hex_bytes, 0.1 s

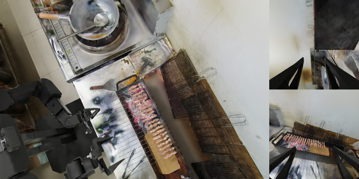R -83 755 -129, 85 33 41, 51 -29 -81, 99. L -229 1033 46, 90 0 44, -1 100 2, 58. Camera 1289, -1 99 16, 100 1 0

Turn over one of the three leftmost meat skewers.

80080080080080080001B8008007F98008008007DF
